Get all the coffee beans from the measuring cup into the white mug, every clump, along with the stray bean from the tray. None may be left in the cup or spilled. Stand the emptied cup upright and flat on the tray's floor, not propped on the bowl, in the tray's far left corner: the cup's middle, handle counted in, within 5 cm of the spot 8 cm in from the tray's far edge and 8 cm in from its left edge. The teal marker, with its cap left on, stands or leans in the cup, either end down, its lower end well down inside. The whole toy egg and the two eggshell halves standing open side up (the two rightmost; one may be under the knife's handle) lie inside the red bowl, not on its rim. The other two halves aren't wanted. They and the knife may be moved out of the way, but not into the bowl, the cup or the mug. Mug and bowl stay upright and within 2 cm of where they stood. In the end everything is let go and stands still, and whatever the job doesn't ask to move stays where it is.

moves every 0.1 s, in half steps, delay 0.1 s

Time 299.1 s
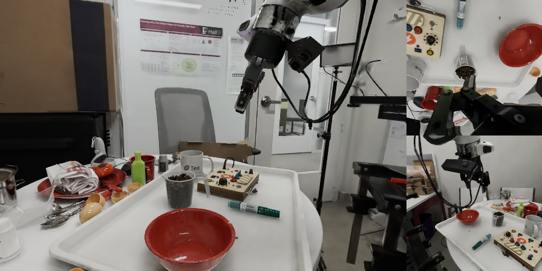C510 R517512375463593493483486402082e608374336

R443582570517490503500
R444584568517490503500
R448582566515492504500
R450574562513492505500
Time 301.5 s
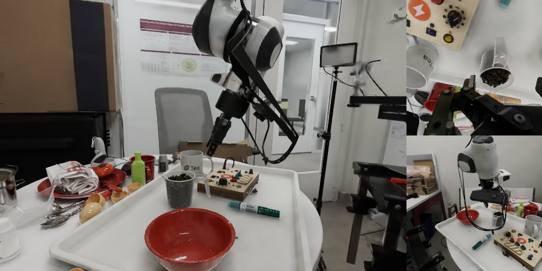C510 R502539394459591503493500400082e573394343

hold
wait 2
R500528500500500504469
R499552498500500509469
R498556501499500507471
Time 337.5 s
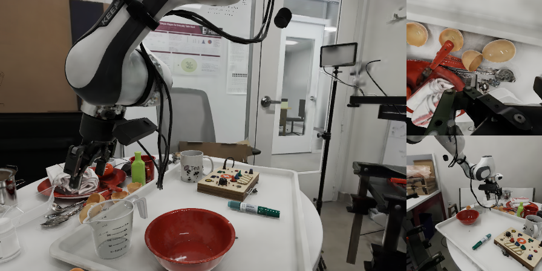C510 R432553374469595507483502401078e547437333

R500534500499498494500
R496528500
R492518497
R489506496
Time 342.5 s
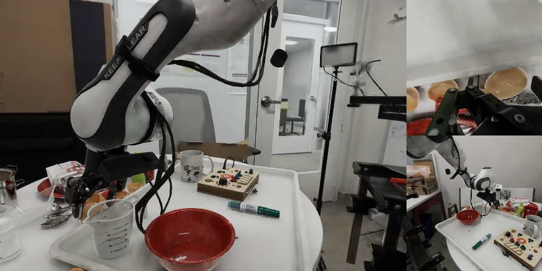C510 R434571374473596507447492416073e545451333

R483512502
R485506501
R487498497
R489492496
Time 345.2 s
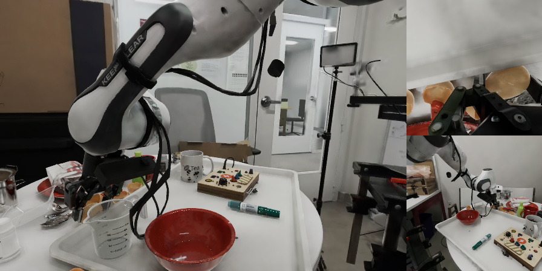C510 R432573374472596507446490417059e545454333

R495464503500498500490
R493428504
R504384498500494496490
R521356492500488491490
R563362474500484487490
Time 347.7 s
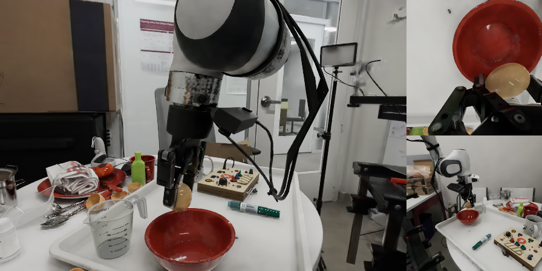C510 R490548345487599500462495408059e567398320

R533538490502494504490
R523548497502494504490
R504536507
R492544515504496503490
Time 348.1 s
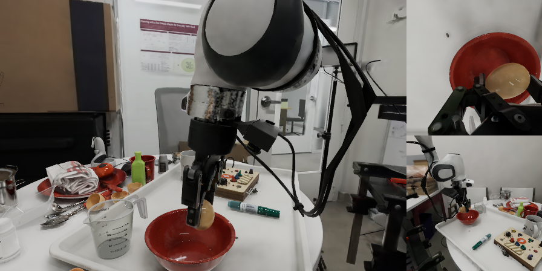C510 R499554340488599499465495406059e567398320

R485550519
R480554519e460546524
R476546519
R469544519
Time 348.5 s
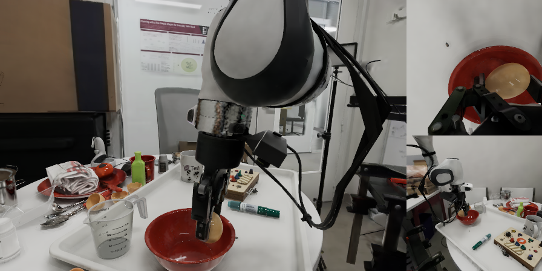C510 R502558339489599499466495406059e565400322

R464538522503498505490
R461536521503496505490
R460536522503496505490
R460536522
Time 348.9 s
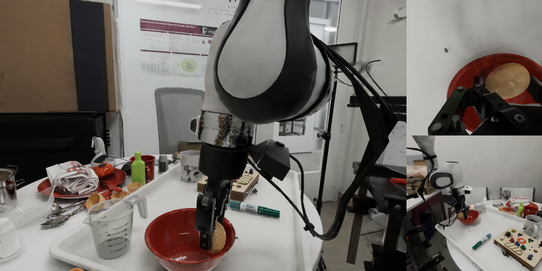C510 R503563339490599499466495406059e562403324

R459536520
R459536520
R459532520
R460526522
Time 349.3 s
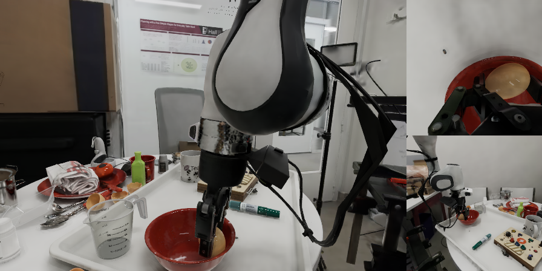C510 R503566339490599499467496406059e561405325

R461522521
R463518520
R463516520
R463516520
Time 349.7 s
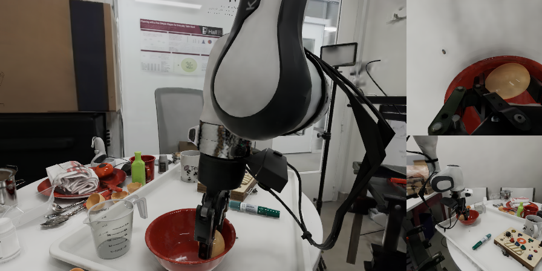C510 R503567339489599499467496406059e560407325

R467514519
R475512512
R483508506
R491502500
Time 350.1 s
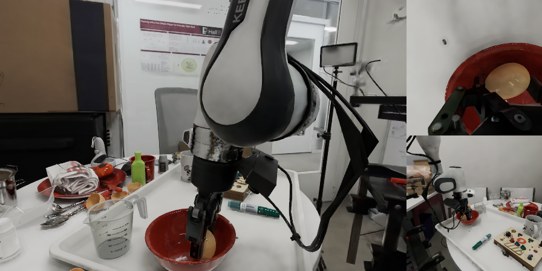C510 R499569342487599500467496406059e558409326

R498498496
R503494496
R504494498
R504494500
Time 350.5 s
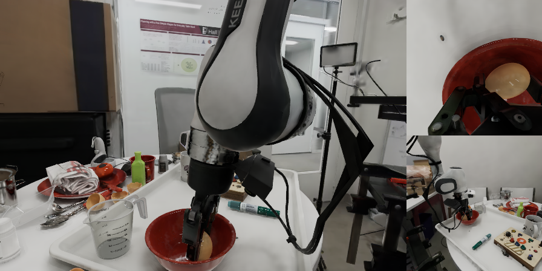C510 R498569342487599500468496405059e557410326

R504494500
R504494500
R504494500
R504494500
R504494500
R504494500499500498514
R504494500499500498511
R506496499499500498511
R506498499499502498506
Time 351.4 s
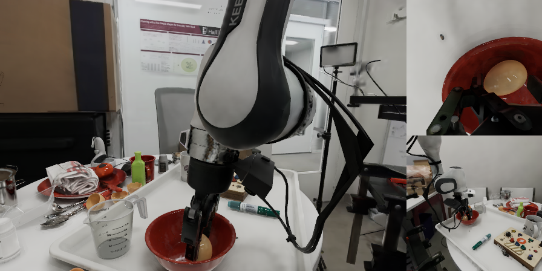C510 R498569342487599500468496405064e557410326

R506500499
hold
hold
hold
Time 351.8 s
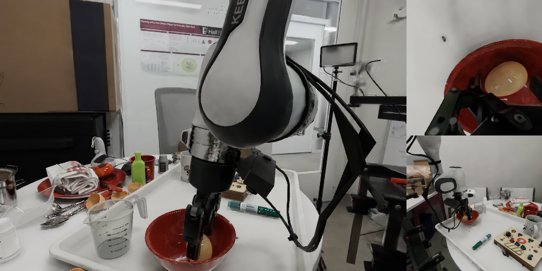C510 R498568342487599500468496405070e558409326

hold
hold
hold
R495464503501498502500
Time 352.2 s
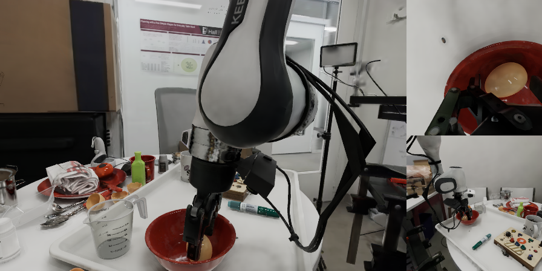C510 R499569342488599500467496406070e558409326

R493430504503496501500
R470396521504494503460
R452376535504492505460
R440400545505492506460
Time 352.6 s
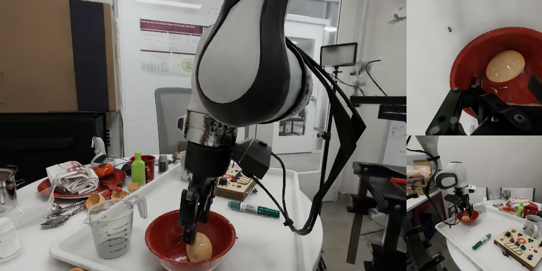C510 R495560344487599501469497405062e561404324

R435434554504494505466
R431470559504494505475
R439496548504496503485
R430510548504494503495
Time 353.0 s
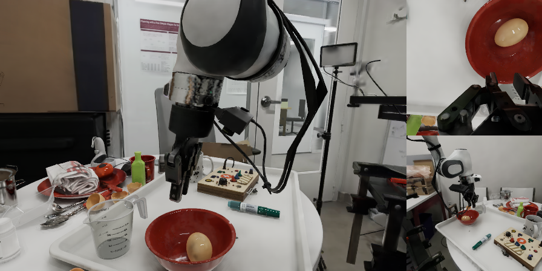C510 R487547351484599503472498404025e566399323

R422518554504492503500
R410522562506492504500
R421524557506492504500
R417526558506492504500
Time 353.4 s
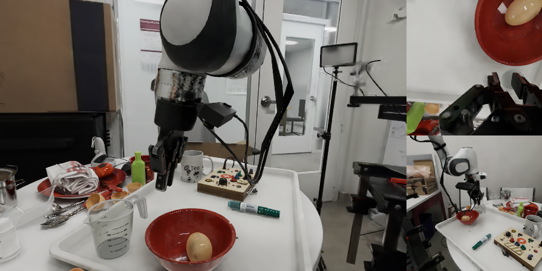C510 R479545358482598504473499404023e564401325

R415526558504490503500
R407524564504488505500
R418524556504490503500
R417524558504490505500
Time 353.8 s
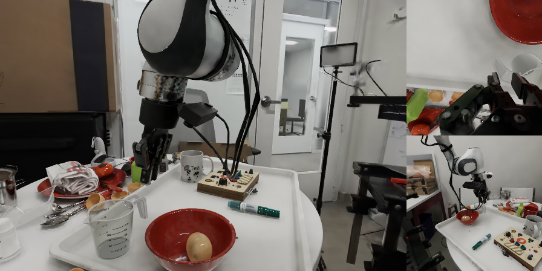C510 R469546365481598505474500403023e560406327

R413526558506488504500
R406526562506488504500
R417526554504490503500
R416528557504490503500
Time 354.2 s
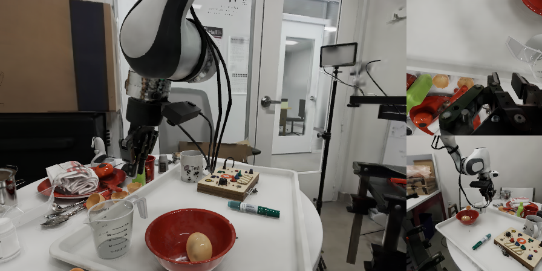C510 R460545373480598507476502403023e556412331

R416528557504488505500
R416528555504488505500
R422528550504488505500
R436528538504490503500
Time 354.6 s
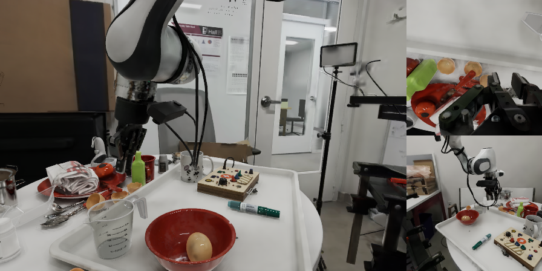C510 R452545379478597508478503403023e553418334

R448536530504490503500
R456542524504492503500
R461546519501492502500
R467544519501492502500e484558526
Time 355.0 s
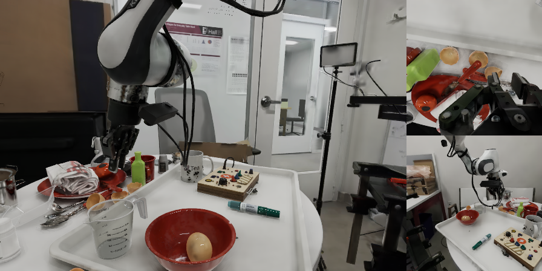C510 R445547384477597509479504402023e551424336

R469542518501492502500
R469540515502492504500
R470538511499494503500
R470538508499494503500
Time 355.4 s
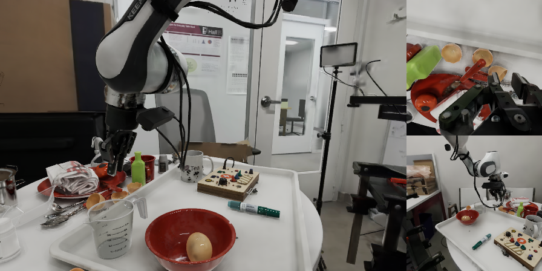C510 R443549386477597510481506402023e549428337

R474534506497494504500
R478530504497496504500
R481526503497496504500
R482524500
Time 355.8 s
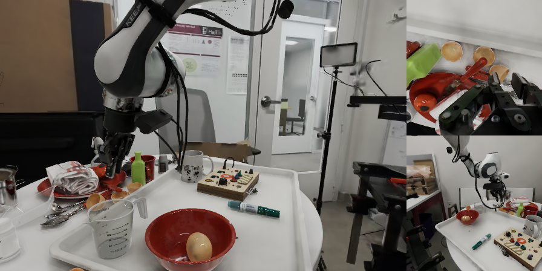C510 R442551387477597510481506402023e549431338

R484522499497496504500
R484522499
R487522502
R490516503
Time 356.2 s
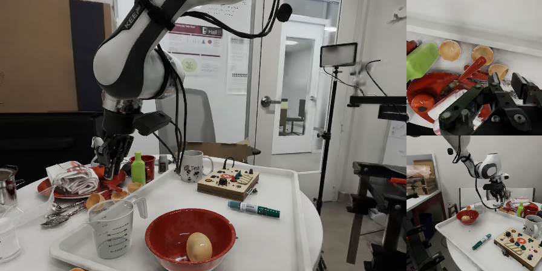C510 R441552387477597509481505402023e549432339

R493508504
R494500501
R495496498
R499496498
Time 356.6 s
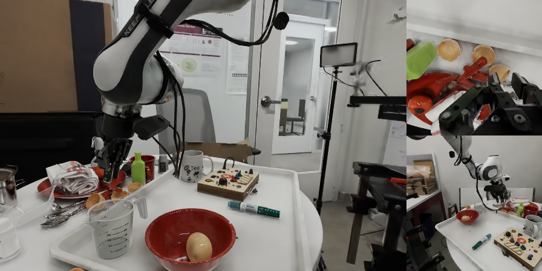C510 R440554387476597508483504402023e548435340

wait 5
R504500498
R504500498
R508522494
R513544489499500498500
R510554488
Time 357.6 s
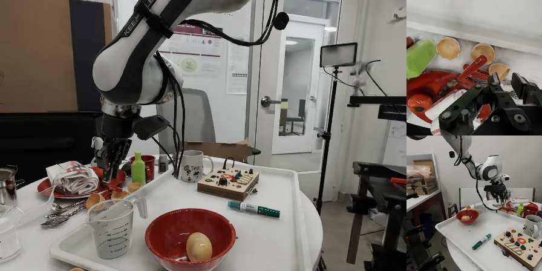C510 R440555387476597509483504402023e548435340

R505556493
R499550498
R495540503
R490524512
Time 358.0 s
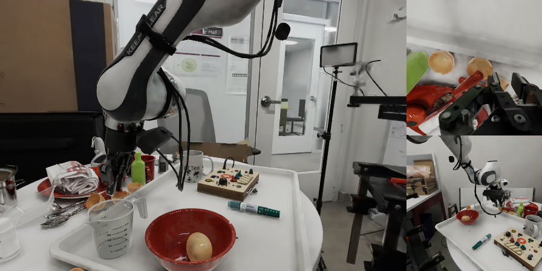C510 R442563386477597509483505402023e547439340

R487512520
R487504524
R486502527
R488502526
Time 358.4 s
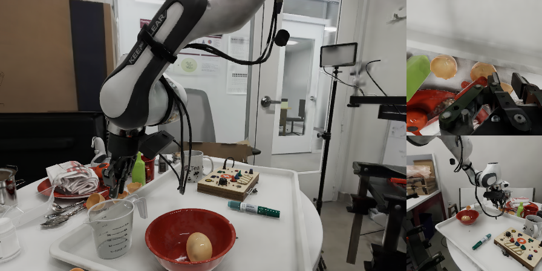C510 R443565387477597509483505402023e547441341

R490502525
R490504516
R488506508
R488512499
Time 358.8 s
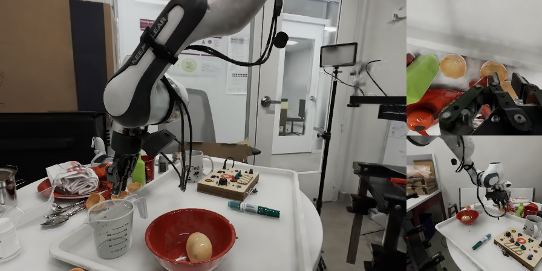C510 R443565392476597510483506402023e547441343

R486518494
R486518494
R487520495
R487520500
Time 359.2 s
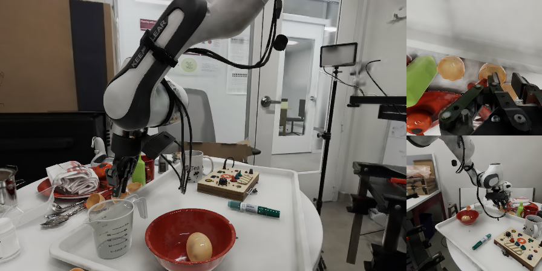C510 R443566391477597509483505402023e547442343

R487522502
R486522503
R486518503
R487516502
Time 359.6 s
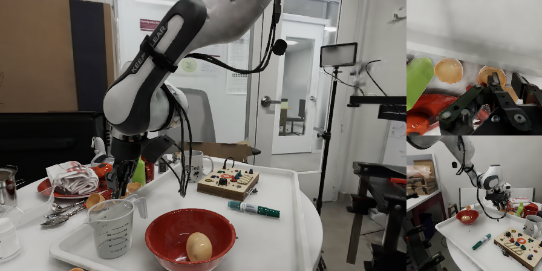C510 R443569391477597509484505401023e547444343

R489512501
R489508501
R489508501
R491506500
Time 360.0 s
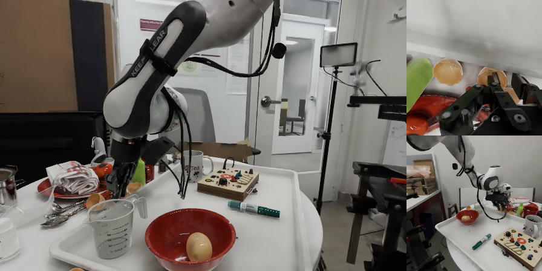C510 R443570391477597509484505401023e547445343

R493502499
R495500498
hold
hold
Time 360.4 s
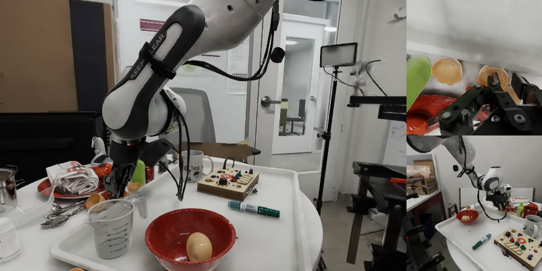C510 R441571391475597509483505402023e547447344

hold
R504500500
R504500500
hold
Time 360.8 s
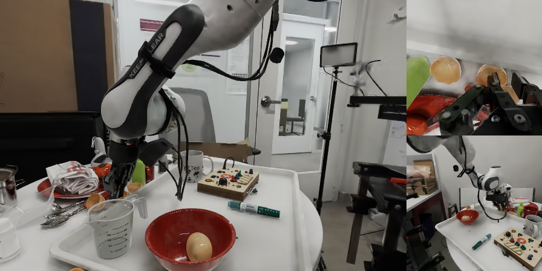C510 R441570391476597508483504402023e547448344

hold
hold
R503498501502500499477
R503498501502500499477
R503498501502500499480
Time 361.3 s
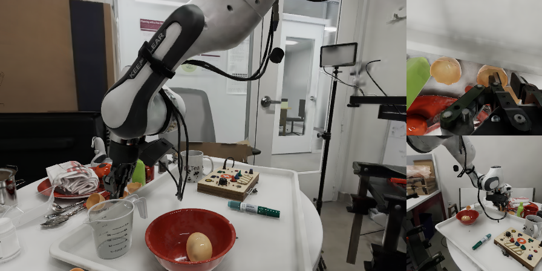C510 R441570391476597508483504402015e547448344

R503498501502500499490
R503498501502500499495
R503498501502500499495
R503498501502500499495
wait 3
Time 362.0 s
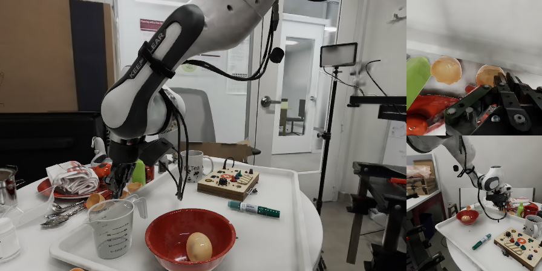C510 R441570391476597508483504402005e547448344

hold
R496498488
R489496477
R489462477499500498495
R489432483498500496495
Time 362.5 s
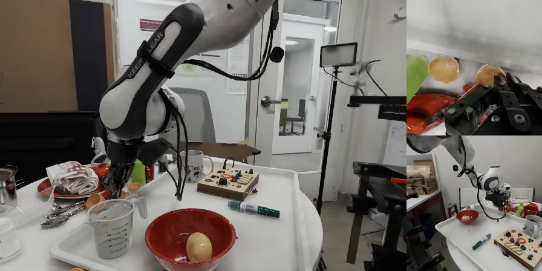C510 R441570389476597509483505402005e547447343

R508392480496500493495
R527364473496502491495
R556380459495502489495
R577406444495500489495
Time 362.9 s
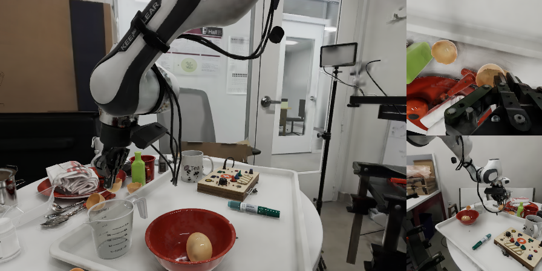C510 R439557387477597508483505402005e548439340

R593434434495500489495
R579462448497500490495
R580478450498500492495
R582486449499500494495
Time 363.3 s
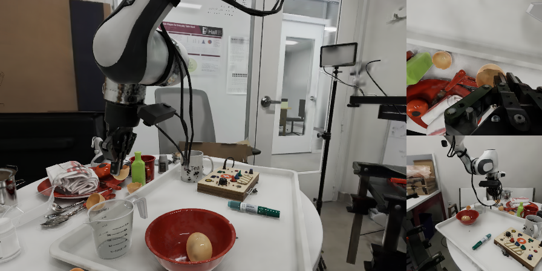C510 R448547379482598506483502402005e551423335

R586490444500498496495
R567488456
R566486452502498499495
R568484449502500499495
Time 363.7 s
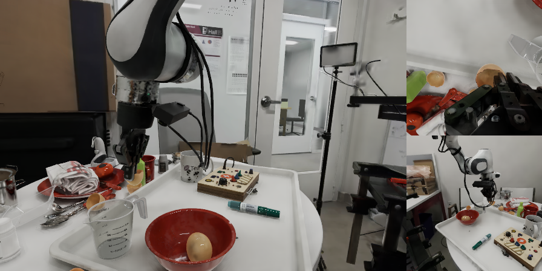C510 R458548372486599504483502401005e554416331

R575484443501500497495
R558484456
R559484453
R564484453500498500495
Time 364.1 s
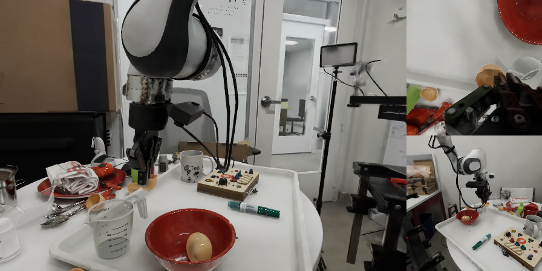C510 R469548364489599504483502401005e558409327

R572486447e539446490
R557484457
R557486452500498500495
R558488447
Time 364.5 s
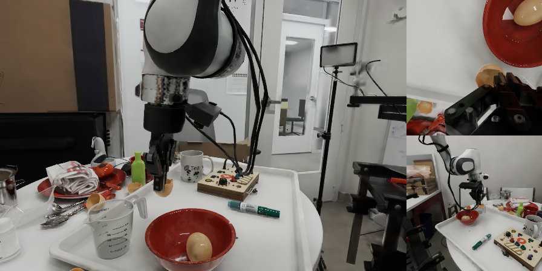C510 R479548357492600503483502402005e562404324

R562490440498498501495
R554512447
R542532455
R520526472
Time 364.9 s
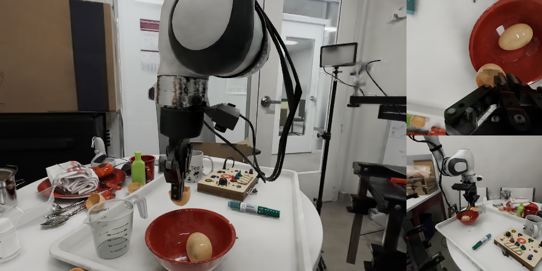C510 R488549350494600503483502401005e565400322

R504536485
R488540495
R482546500
R479540502
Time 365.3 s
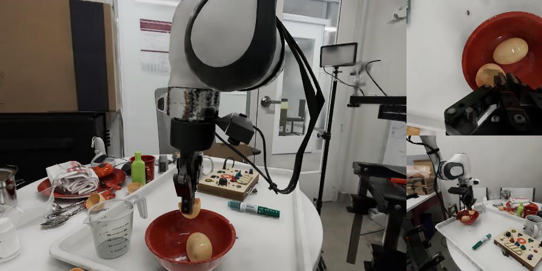C510 R493554347495600503483502401005e564401322

R476538501
R470534499
R466530499498498505495
R466530499498498505495
